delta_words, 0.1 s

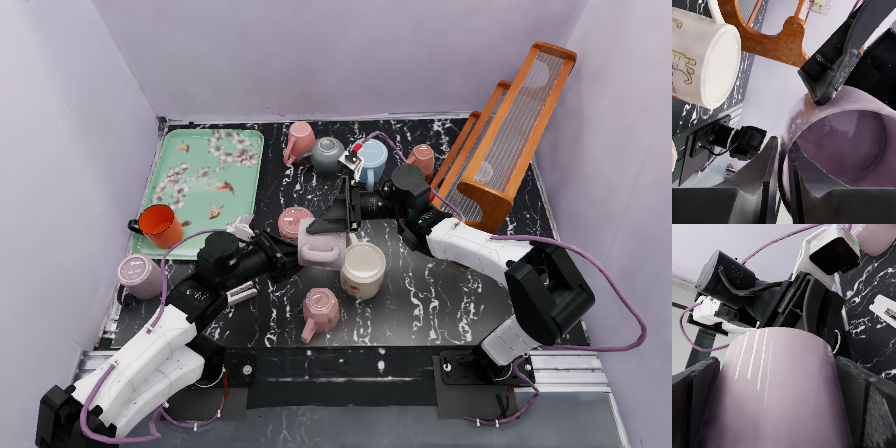R -47 686 397, -100 0 -4, -1 89 46, 88. L -62 744 367, 78 28 57, 12 -95 29, 7. Camera 953, -1 86 50, 100 1 0

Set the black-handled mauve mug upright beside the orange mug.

R open 1 L close 7
